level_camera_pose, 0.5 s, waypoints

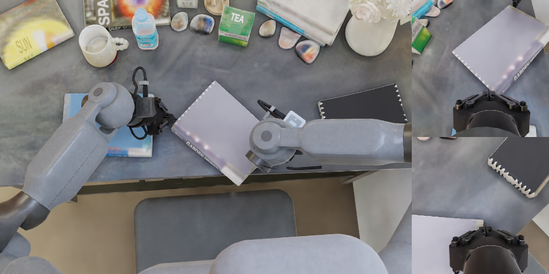R 190 1306 247, 17 97 16, 79 -4 -61, 0. L -81 1305 318, 46 88 12, 5 11 -99, 0. Camera 1325, 0 98 20, 100 0 0
R547826312517597516579496439000 L480826330546588512505511401000

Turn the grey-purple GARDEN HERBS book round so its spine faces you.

R549826329516597516567502425000 L481826312545588513505512401000
